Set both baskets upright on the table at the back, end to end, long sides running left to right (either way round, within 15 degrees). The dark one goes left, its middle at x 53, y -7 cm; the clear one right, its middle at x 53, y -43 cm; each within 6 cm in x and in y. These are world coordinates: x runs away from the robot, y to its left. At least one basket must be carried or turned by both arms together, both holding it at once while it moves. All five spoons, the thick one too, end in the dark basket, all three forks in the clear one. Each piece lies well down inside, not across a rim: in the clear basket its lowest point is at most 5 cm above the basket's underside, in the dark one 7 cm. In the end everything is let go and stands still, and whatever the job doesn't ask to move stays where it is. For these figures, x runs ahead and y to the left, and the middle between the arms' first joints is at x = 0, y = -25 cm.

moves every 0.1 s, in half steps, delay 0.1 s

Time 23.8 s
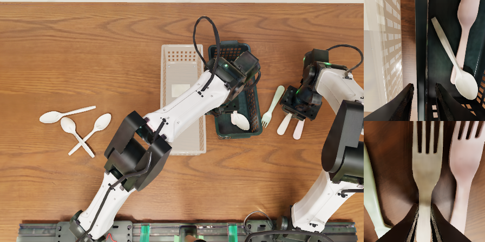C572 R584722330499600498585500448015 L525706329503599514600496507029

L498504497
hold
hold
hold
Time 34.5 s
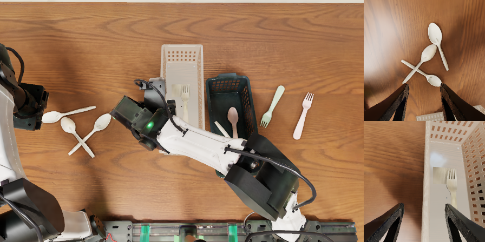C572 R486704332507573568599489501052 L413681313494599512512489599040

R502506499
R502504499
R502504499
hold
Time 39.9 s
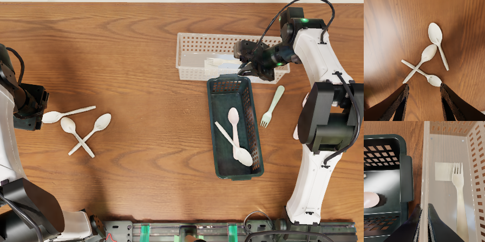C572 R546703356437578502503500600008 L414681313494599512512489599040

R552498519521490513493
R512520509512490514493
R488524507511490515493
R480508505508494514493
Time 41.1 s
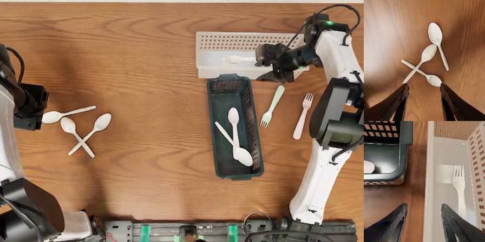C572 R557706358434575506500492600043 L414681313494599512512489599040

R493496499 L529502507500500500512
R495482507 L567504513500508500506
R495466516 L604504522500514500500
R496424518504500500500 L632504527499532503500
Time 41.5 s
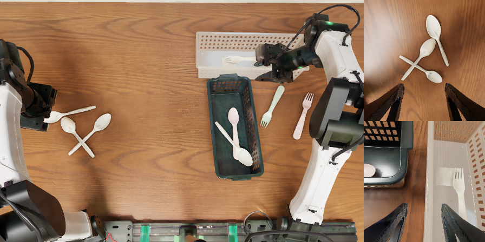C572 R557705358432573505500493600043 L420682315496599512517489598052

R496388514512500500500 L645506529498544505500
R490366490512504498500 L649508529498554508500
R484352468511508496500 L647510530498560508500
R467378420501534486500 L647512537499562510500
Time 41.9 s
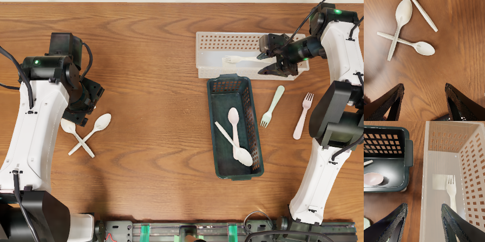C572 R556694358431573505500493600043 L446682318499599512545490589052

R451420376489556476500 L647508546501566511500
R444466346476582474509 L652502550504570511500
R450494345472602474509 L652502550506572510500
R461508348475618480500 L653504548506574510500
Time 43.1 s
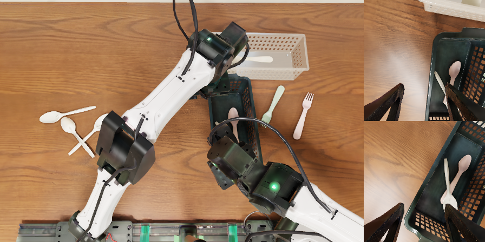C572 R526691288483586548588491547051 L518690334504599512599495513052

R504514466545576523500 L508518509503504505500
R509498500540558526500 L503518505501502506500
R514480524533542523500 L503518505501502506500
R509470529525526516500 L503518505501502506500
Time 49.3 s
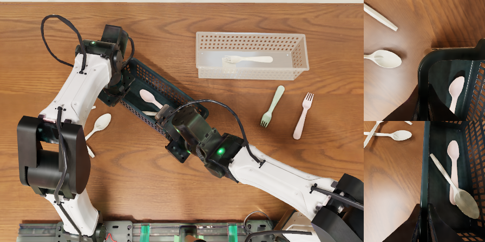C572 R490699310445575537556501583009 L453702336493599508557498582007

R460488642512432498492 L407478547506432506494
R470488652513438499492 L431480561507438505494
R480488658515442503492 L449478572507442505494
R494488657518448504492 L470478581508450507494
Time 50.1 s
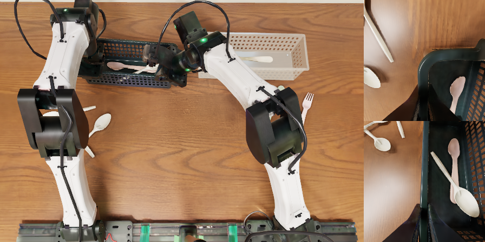C572 R482701352434575501504503600009 L437703354487599501504499600007

R511542535512490500492 L498536517505490504494
R509538520507494501492 L497532506500494504494
R509534511 L495530496495494503494
R507532505500496500535 L495526491495494503537
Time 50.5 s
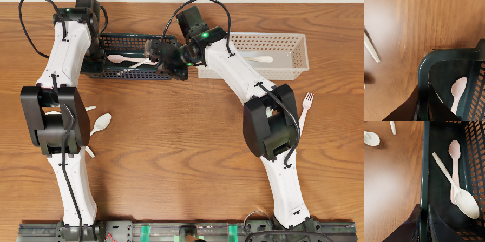C572 R482702357433574504501496600009 L437705358487599506501494600007

R507532505499496498535 L495526491493494504537
R508528502497496499523 L499520494497496502523
R503522498 L503506501
R502520499 L504498503
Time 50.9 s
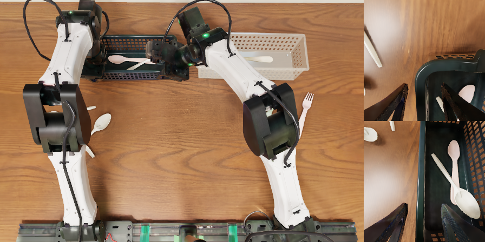C572 R483704358432574504499494600043 L436708356484599502500498600043

R503520501 L505494504
R499502507 L505480513
R495486512 L505466520
R497440511504504503500 L504424523508500498500
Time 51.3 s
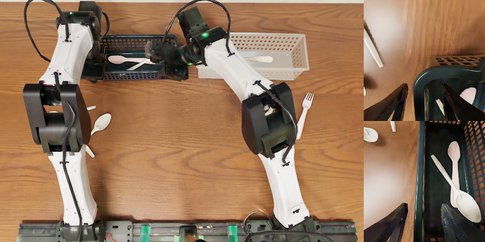C572 R482704358432573502498495600043 L436708356484599501499499600043

R499398507511504508500 L505392520515500498500
R518356499514506508494 L493380495515494498485
R533316493518506511494 L481376470512488498485
R575328483505520502500 L457418432508478498493
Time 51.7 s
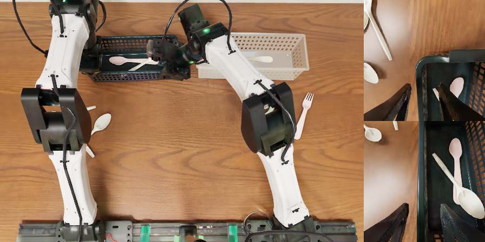C572 R485702357434575499499501600039 L435697355484599499497501600032

R612356474492532493500 L440462410507470496500
R635406463476550481500 L436526389498466497500
R642452462464562472500 L440568394494466497500
R641472458462574469500 L463590422495474496500
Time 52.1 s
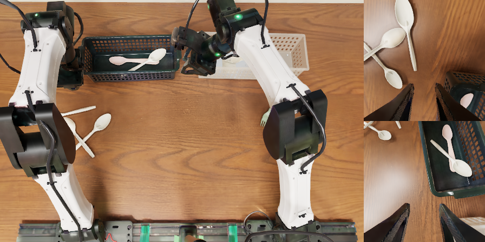C572 R505690352441580500519513597038 L425696339485599496481501598028

R641472458466582468500 L479592450501482497500
R647466459474590469500 L495564478503492498500
R649462460480594468500 L501538490
R651466459483598466500 L503510501
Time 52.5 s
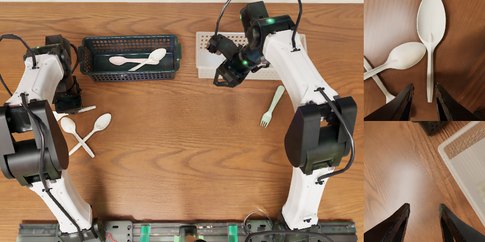C572 R530694345458591500560528575038 L421713330486599491471504596028

R651472459486600467500
R654476460490602466500 L504494503
R655478462495602466500 L503494505
R656480463503602464500 L503492505
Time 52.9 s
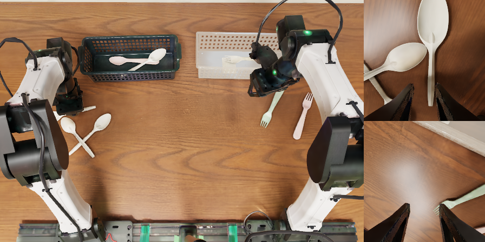C572 R556697337476597502593522531038 L421714330486599491471504596028

R657480465507602464500 L502492503
R653492463512594468500 L502494503
R650504464516584471500 L502494503
R612534472512558477500 L501494502
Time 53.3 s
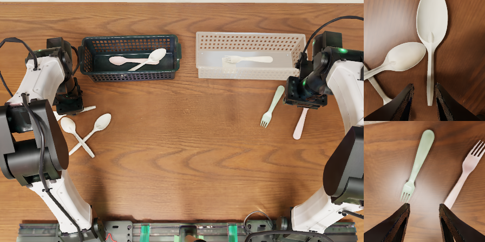C572 R581701330494600507598507480038 L421714330486599492471504596028

R573556480511536482500 L501494502
R534546490509518488500 L501494502
R510532494505508493500
R504508503506504494500
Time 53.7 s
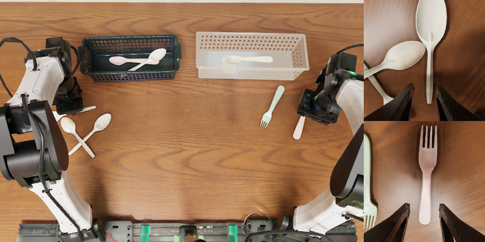C572 R593713326503599510592501461038 L421714330486599493471503596028

R503492505506502494500
R504482507509502495500
R502480508509502495500
R502480508509502495500
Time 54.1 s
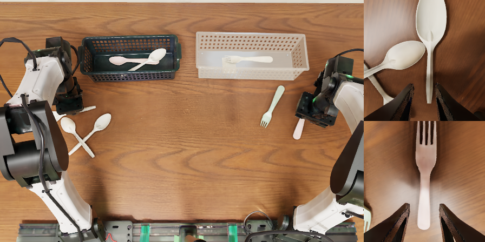C572 R594715326503600509592501460038 L421714330486599493471503596028

R502480508509500495500
R502480508507500496500
R501478506507500496500
R499480507507500496500
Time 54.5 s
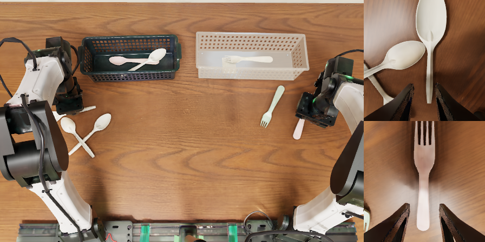C572 R594715326504599510591500459038 L421714330486599493471503596028

R498484505
R499494503
hold
hold
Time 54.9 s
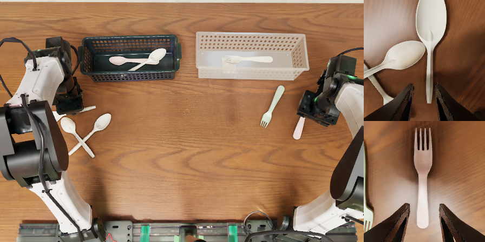C572 R595713326506599512591500459038 L421714330486599493471503596028

hold
R497516504 L499500503
R498528505 L497500504
R497544504497496502500 L495504507
R497556502494496501500 L493508513500498500500
R494558497490496503500 L492518514
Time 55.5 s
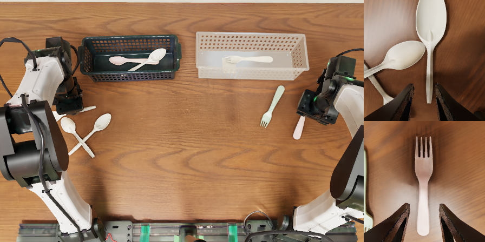C572 R595715329507598516591500459038 L421714330486599493471503596028

R493550492490496503500 L488528516
R494534494492496502500 L489538513
R494526494492496502500 L490550506
R494524494492496502500 L493552499495498498500
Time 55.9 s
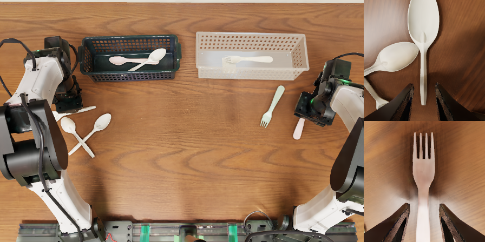C572 R595719329507599515591500459038 L420715333486599496470499595028

R494522494492496502500 L494554490492498498500
R494522494494496501500 L497548483490500499500
R494520494494496501500 L498544485487500498500
R495516496495496503500 L499536487490500499500
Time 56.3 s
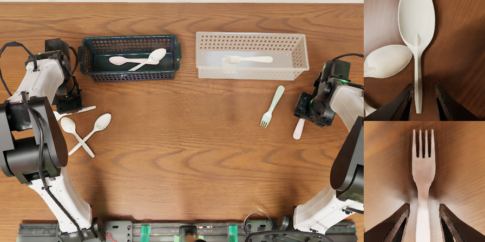C572 R595720328506599514591500459038 L419718334486599498470498595028

R495510498 L500534488490500499500
R496504500 L499530489490500499500
R496502500 L499530489490500499500
R496502500 L500530488490500499500
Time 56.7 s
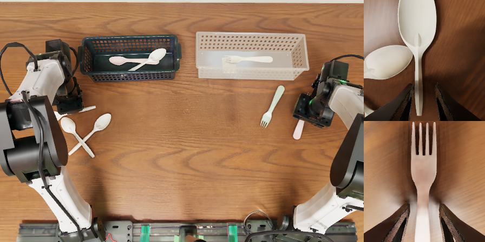C572 R595722328506599513591500460038 L419719333486599497470498595028

R496502500 L499528489490500499500
L500522491493500499500
L497512495
L498506497
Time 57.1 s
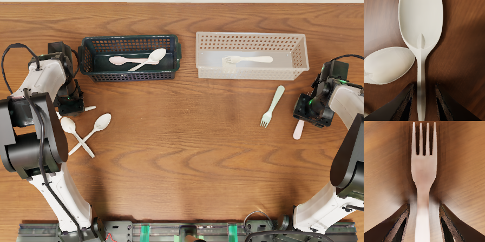C572 R595722328506599513592500460037 L419722332486599494470501595028

L498506497
R500502500500500500463 L498506497497500499472
R500502500500500500463 L498506497497500499472
R505502497499502498486 L497506499498500501492
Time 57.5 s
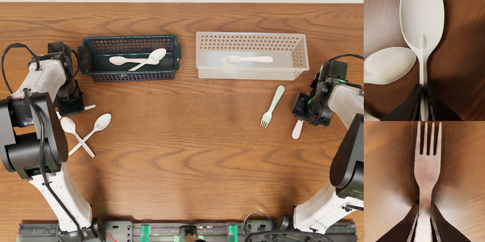C572 R594722328504599513592501461015 L419722332486599494470502595009

R505500497499502498486 L499506498498500501492
R506500499499502498486 L499506498498500501492
R505502497 L499506498
R506500499 L499506498
R505500497 L499506498
R505500497 L499506498
R506500499 L499506498
R506502499 L498506497
R506500499 L499506498
R505502497 L499506498
R507486505 L496492505
R510472513 L493478513
R509430516 L494436515
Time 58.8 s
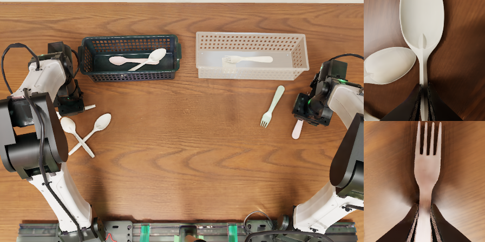C572 R594722328504599512592501461015 L419722332487599493470503595009

R507392517506504499490 L493394513504500500492
R505348525516520500490 L510352531517506497492
R502316533526538501490 L525326545528510496492
R476332575534560504490 L565342580537516493492
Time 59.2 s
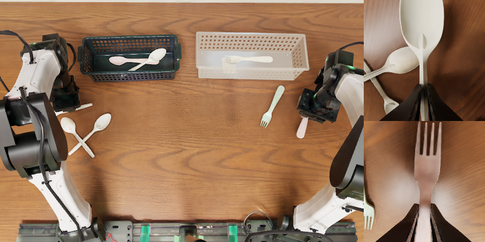C572 R594710326503600503591499458015 L419711331489598486470510595009

R449366606535578510490 L599376603541518491492
R417424626530586520490 L630420613536522487492
R407472632522594527490 L638446611530518483492
R403500630516598532490 L634468608525514484492
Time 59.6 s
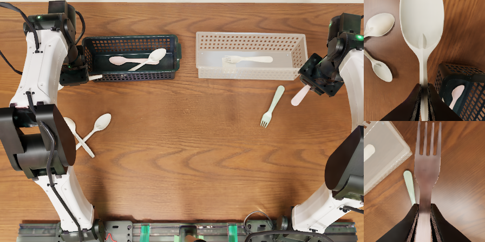C572 R587692343505598517572509431015 L432694348491599507482492598009

R402498633517600534490 L633470607523514485492
R404498632518600536490 L631486603525514484492
R407504630518598536490 L627504601526512485492
R427536596513580532490 L594542569520508487492
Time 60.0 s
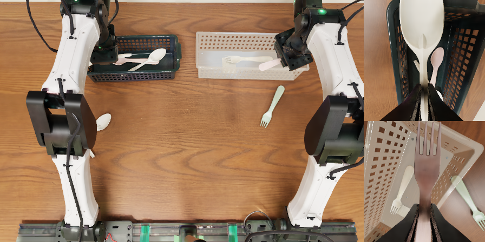C572 R572697366500597523533521408015 L452695366498598518491482598009

R445560565510564526490 L562568541516504488492
R469562535506542519490 L532572507507502492492
R482558512502526512490 L520568487
R486550499500512509490 L516544491
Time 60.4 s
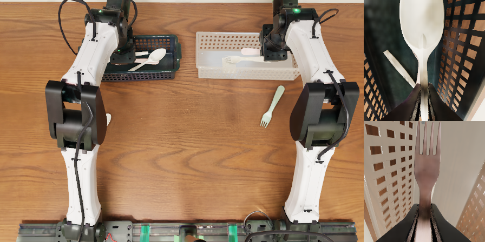C572 R565708377499596527503527404015 L460709374502596527494473596009

R487544498501506506490 L515536494
R487522498500504504514 L515520494500498496519
R487506498500502504513 L514508492498498497519
R488496500500500504510 L515498494500498496514
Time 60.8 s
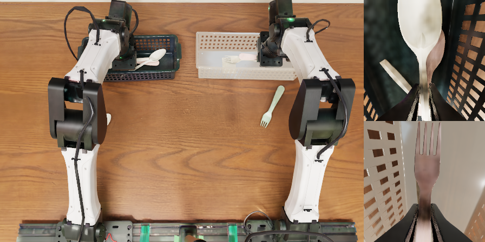C572 R565715377499596527499527404022 L460716373502596527494473596020

R487496498 L514492497
R487496501 L516492496
R487496501 L514490497
R486482508 L515474506
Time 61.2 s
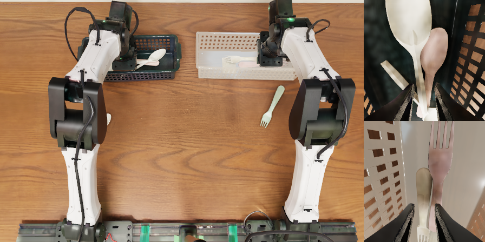C572 R565715377499596527499527404027 L460716373502596526494474596027

R486468517 L515458515
R486426517505498504500 L513410516502504499500
R486384517511496503500 L510372517504506500500
R490348499515474489500 L487362480505522504500
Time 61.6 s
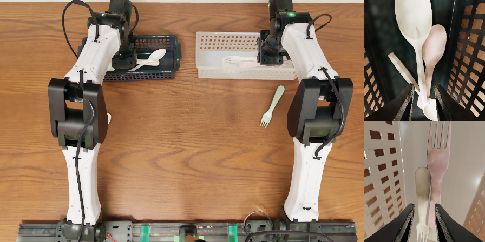C572 R565713376499597523499523403027 L460710372502597522493478597027

R494328481520450478500 L464374444502538508500
R504360434521426463500 L435414396495554512500
R516386402526412456500 L411438373496564514500
R524434367517406449510 L400466361493570516500
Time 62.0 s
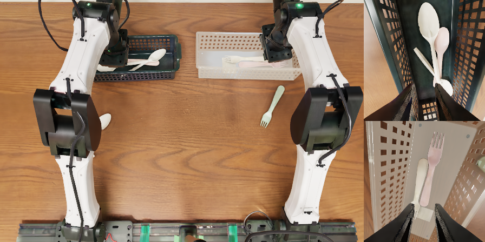C572 R565698369503597524523523406027 L455697360503599515509484598027

R530474357509404442510 L403484364492576514500
R530514364501404440505 L409492365491578512500
R527532372498404439500 L407492366491580509500
R523550409500424452500 L410500372492580507500
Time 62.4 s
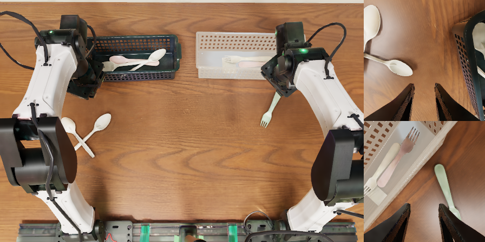C572 R569700345514594531568514428036 L439698335502600504539496592027

R517566440500444463500 L411510373492580507500
R509552472502466478500 L433546405496566505500
R503534485502480487500 L450576434500552504500
R498506501505490493500 L473572465500534504500
